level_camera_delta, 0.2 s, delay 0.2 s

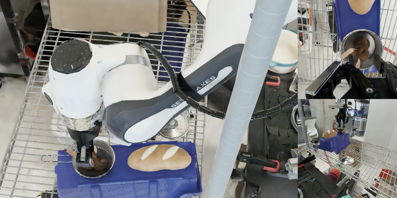R -131 935 472, -2 100 0, -2 0 -100, 46. Camera 1130, 0 84 55, 100 0 0

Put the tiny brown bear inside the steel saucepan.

R565412570500500497542
